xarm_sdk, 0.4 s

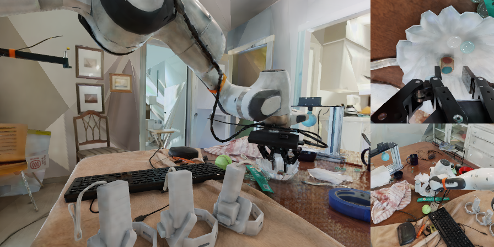R 857 -133 34, 38 4 -92, -11 99 -1, 35. Camera 173 -392 228, 66 75 -7, 75 -66 3
arm.set_servo_cartesian([856.5, -133.2, 33.7, -179.7, 22.5, -173.7])
arm.set_gripper_position(335)

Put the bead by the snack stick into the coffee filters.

arm.set_servo_cartesian([849.2, -132.0, 72.2, -179.8, 22.0, -174.5])
arm.set_gripper_position(329)
